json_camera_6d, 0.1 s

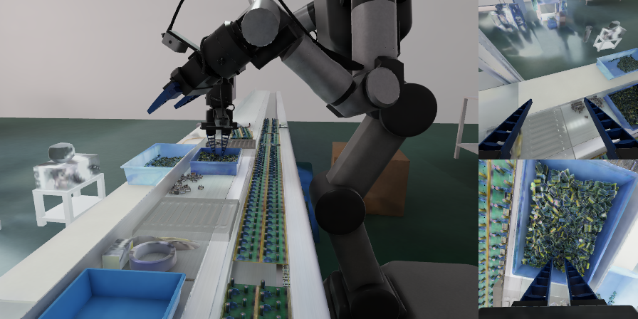R -71 -25 1223, -1 98 18, -98 3 -21, 21. L -160 -115 794, -75 50 43, 36 -23 90, 101. Camera 311, 0 -97 -24
{"right": {"position": [-0.071, -0.025, 1.223], "rotation": [0.209, 0.178, -0.962, -0.978, 0.031, -0.207], "gripper": 0.021}, "left": {"position": [-0.160, -0.115, 0.794], "rotation": [-0.548, -0.836, 0.008, 0.361, -0.229, 0.904], "gripper": 0.101}}

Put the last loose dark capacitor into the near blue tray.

{"right": {"position": [-0.069, -0.049, 1.219], "rotation": [0.209, 0.179, -0.961, -0.978, 0.032, -0.206], "gripper": 0.022}, "left": {"position": [-0.160, -0.115, 0.794], "rotation": [-0.548, -0.836, 0.008, 0.361, -0.229, 0.904], "gripper": 0.101}}
